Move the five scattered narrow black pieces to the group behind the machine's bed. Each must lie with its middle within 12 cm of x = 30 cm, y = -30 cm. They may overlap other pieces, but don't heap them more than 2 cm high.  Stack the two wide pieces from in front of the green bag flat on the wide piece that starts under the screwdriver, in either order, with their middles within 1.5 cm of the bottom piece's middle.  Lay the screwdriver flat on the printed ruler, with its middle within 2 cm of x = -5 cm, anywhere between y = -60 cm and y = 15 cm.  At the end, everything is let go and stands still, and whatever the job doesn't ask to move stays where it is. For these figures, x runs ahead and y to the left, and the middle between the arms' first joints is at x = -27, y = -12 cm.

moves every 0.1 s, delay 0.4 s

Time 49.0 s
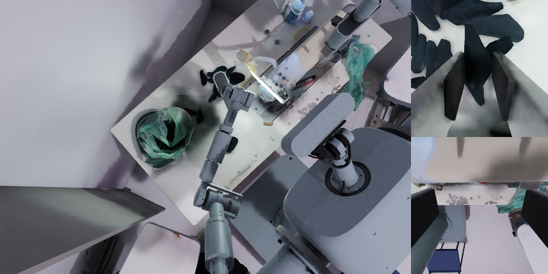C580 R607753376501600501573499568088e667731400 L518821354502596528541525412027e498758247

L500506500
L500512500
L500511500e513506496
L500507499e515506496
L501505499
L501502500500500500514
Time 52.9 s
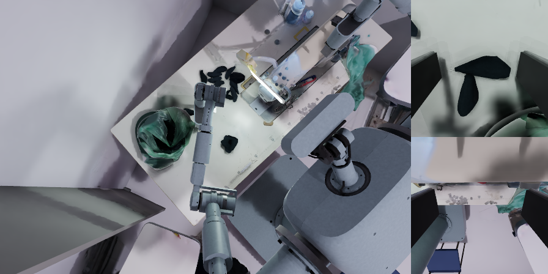C580 R607753376501600501573499568088e667731400 L494826331500600500499500400080e494758245

L499501500500500500491
L500501500500500500491
L500500500500500500491
L500500500500500500491e495499499
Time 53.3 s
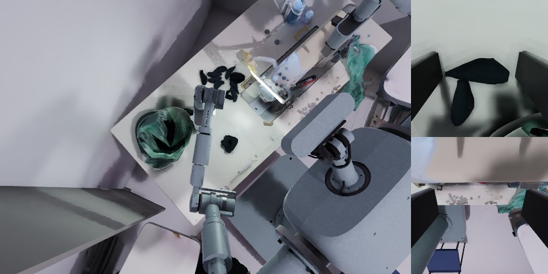C580 R607753376501600501573499568088e667731400 L494829330500600499498499400077e494759243

L500500500500500500491
L499500500500500500491
L500500500500500500491
L500500500500500500491
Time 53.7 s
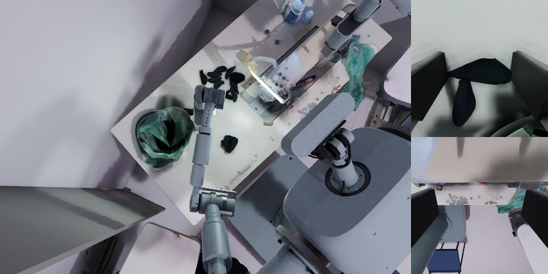C580 R607753376501600501573499568088e667731400 L494829330501600499498499400065e494759244

L500500500500500500491
L500500500500500500495
L500500500500500500495
L500493500500500500495
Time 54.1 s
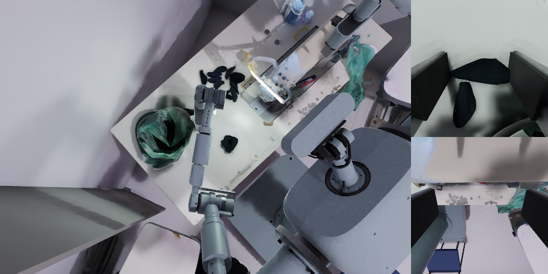C580 R607753376501600501573499568088e667731400 L494829330501600500497500400060e493759244

L500486500500500500506
L506475512505506501500
L512466524510513502500
L508479515507509502500
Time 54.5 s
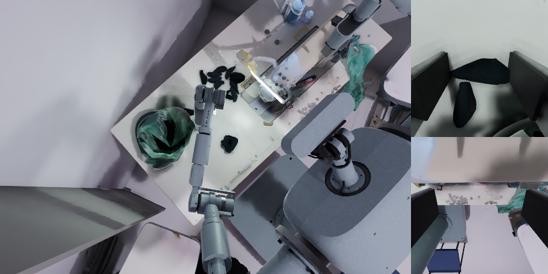C580 R607753376501600501573499568088e667731400 L494828330501600499497499400060e493759244

L501496503
hold
hold
hold
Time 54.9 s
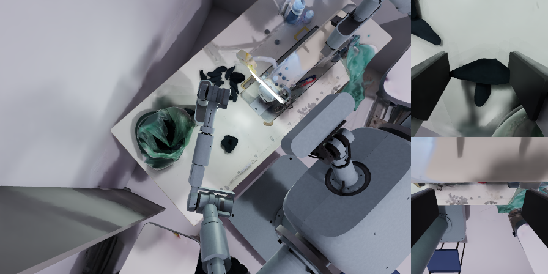C580 R607753376501600501573499568088e667731400 L497818335499600507487507401060e492758244

hold
L504501507502503500500e502500501
L511503525508513502500e505500502
L520504542513523504500e508500503
L525503547515527506500e511500504
L525500543515525506500e510501503
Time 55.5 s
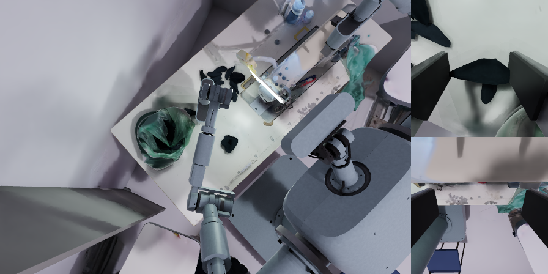C580 R607753376501600501573499568088e667731400 L497817337499600509485509402060e492758244

L518499527509516504500e506501502
L508500510503506502500e503500501
L502500502
hold
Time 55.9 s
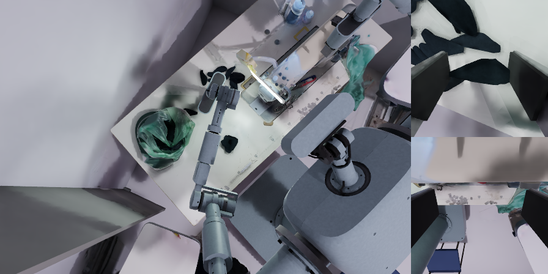C580 R607753376501600501573499568088e667731400 L504819354498596529452525416060e495758245

hold
hold
L500506500
L500512500
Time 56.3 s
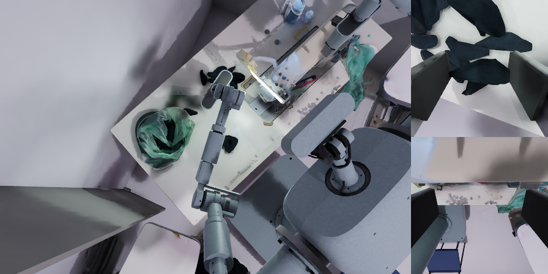C580 R607753376501600501573499568088e667731400 L507818359499594535444528422060e496758246

L500512499
L500507499
L500504500e507503498
L500502500500500500514e507503499
L501501499500500500512
hold
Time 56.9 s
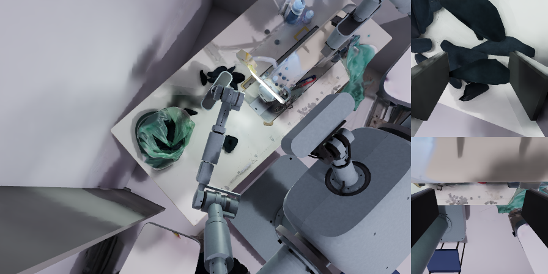C580 R607753376501600501573499568088e667731400 L508822359499594535444528422060e497759245

hold
hold
hold
L500491500
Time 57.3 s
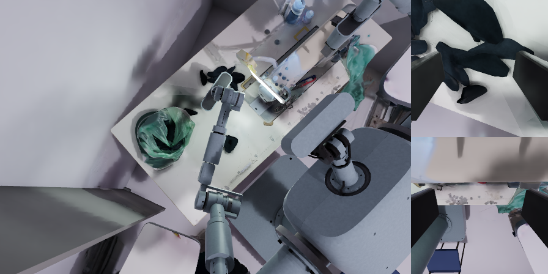C580 R607753376501600501573499568088e667731400 L507823359498594534444528422072e498759245

L500482500
L492474489497493498495
L483469478494486496495
L489481487497491498491
L497495499500498500491
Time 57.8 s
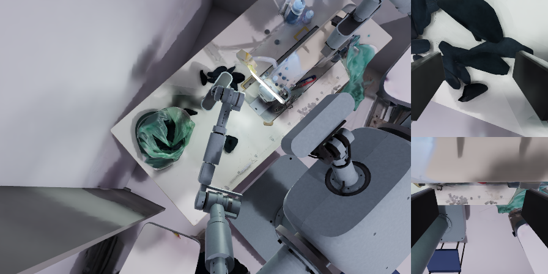C580 R607753376501600501573499568088e667731400 L508821358498594534444528422072e498759245

L500500500500500500491
L500500500500500500491
L500500500500500500491
L500500500500500500491
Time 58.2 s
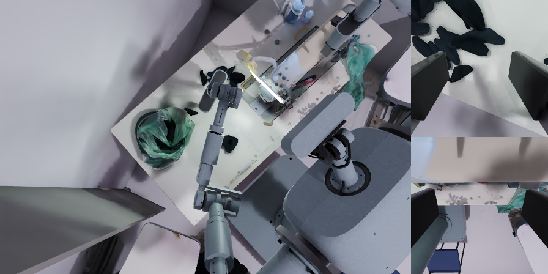C580 R607753376501600501573499568088e667731400 L503812353497596529454525414062e497759245

L500500500500500500491
L500500500500500500491
L500500500500500500495
hold
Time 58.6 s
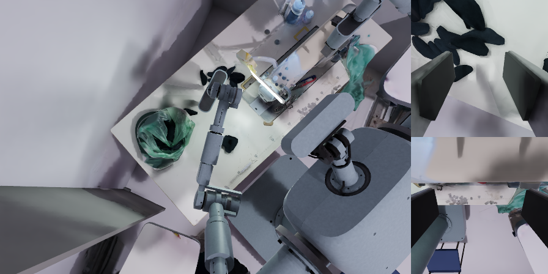C580 R607753376501600501573499568088e667731400 L503812353497596529454525414049e497759245

hold
L495503497498496499500e500499501
L483511488494486497500e498497503
L472518478489476495500e496495504
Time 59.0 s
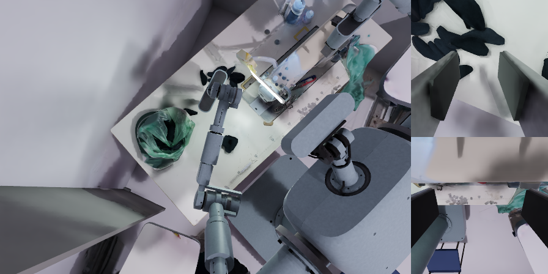C580 R607753376501600501573499568088e667731400 L503812353497596529454525414040e497758246

L466522470486470494500e496494505
L469520468486469494500e496494505
L478516471488474495500e497495504
L487510481492483497500e498496503
L495503494497494499500e499498501
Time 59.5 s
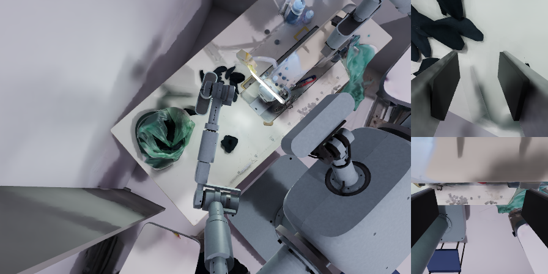C580 R607753376501600501573499568088e667731400 L493820344497599514486513402040e497757247

hold
hold
hold
hold
